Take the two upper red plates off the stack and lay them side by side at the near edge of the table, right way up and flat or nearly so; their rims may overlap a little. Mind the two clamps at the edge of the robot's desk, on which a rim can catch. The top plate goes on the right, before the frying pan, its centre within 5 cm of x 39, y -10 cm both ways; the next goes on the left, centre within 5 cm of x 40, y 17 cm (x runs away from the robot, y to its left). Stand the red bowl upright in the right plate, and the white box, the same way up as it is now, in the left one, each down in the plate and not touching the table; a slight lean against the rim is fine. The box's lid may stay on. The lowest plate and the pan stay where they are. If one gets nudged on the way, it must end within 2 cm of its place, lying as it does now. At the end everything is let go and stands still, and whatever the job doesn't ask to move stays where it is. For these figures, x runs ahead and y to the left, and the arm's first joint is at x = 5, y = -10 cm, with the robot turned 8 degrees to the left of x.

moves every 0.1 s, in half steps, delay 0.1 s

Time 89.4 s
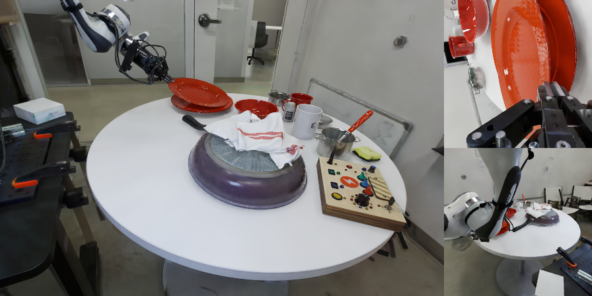C531 R455571495581557485445582514004e377450423

R480346466494502503500
R480386462492504503500
R482428460492504503497
R486464461492504503497
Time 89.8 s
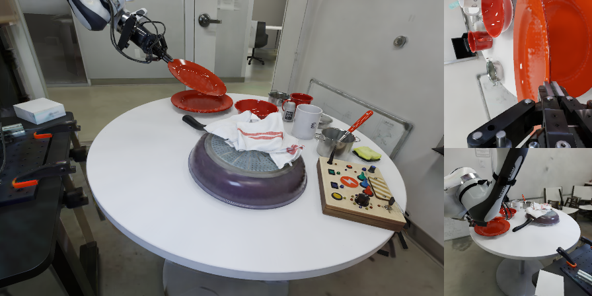C531 R454552495581557486445582514003e376440416

R490484463492504503497
R493490469492504503497
R493486473492504501497
R494482479494504501497
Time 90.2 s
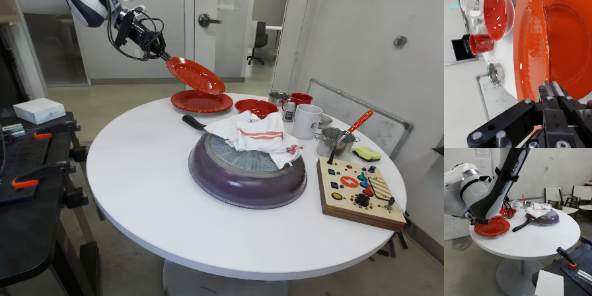C531 R453551493580557485444582513003e376437414

R495484486
R497488492
R500494496
hold
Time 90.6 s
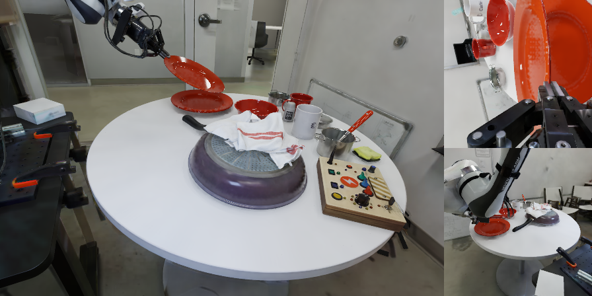C531 R453549491580557482444582512003e375436413

R502504500
R502506502
R502504504
R502504504
R502504504
R502504504
R502504504
R502504504
R499504474500510500497
R494504444500520500497
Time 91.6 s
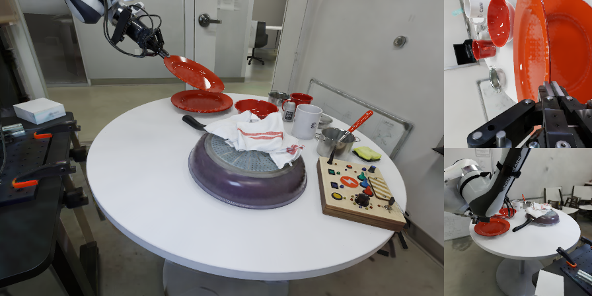C531 R452549490580557482444582512003e375435412

R491502416502528500497
R490500429502522500497
R486494421504522500497
R485490411504526500497
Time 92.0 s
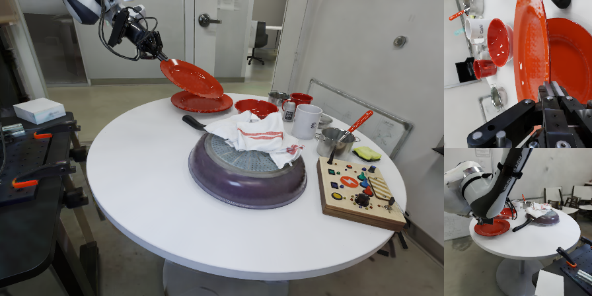C531 R452551481577557473445582517003e375435412

R481486397504530500497
R483486419504524500497
R483486417506524499497
R485486411506526497497
